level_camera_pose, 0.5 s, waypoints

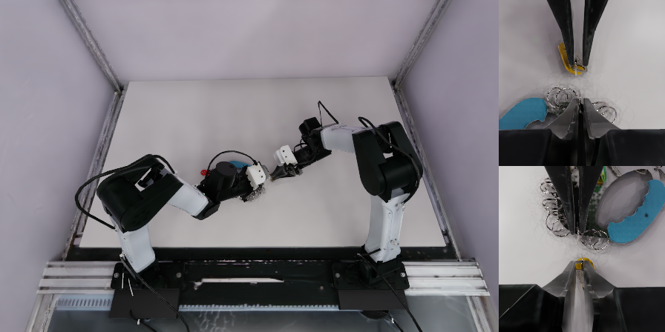R 60 812 422, -86 44 -27, -39 -22 89, 3. L 12 821 400, 80 40 45, 40 20 -89, 2. Camera 853, -3 87 49, 100 3 0
R515703356414544473461478589003 L503705350580540545540520411002

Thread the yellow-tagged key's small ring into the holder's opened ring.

R514704354414544473461479590000 L503705350580540545540520411000
